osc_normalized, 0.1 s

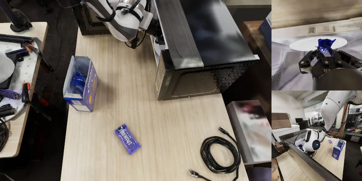R 761 149 70, 83 -8 -55, 10 100 0, 42. Camera 555 -446 705, 3 45 -89, 100 -6 0

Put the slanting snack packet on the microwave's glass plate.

[0.000, 0.000, 0.000, -0.003, -0.002, -0.004, -0.31]
